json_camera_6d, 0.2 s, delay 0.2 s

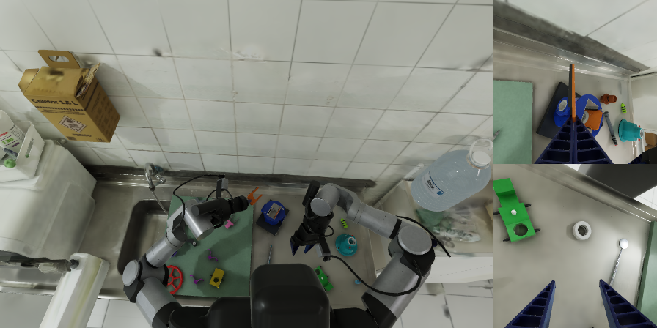R 207 343 1033, -17 85 50, -93 4 -38, 52. L 11 147 1067, 61 -14 78, 73 -28 -62, 3. Camera 1170, -1 -48 -88
{"right": {"position": [0.207, 0.343, 1.033], "rotation": [0.337, 0.524, -0.782, -0.926, 0.036, -0.375], "gripper": 0.052}, "left": {"position": [0.011, 0.147, 1.067], "rotation": [-0.306, -0.950, 0.065, 0.734, -0.279, -0.619], "gripper": 0.003}}

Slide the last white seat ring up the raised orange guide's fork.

{"right": {"position": [0.195, 0.366, 1.030], "rotation": [0.414, 0.519, -0.748, -0.909, 0.187, -0.373], "gripper": 0.052}, "left": {"position": [0.011, 0.147, 1.067], "rotation": [-0.305, -0.950, 0.065, 0.734, -0.278, -0.619], "gripper": 0.000}}
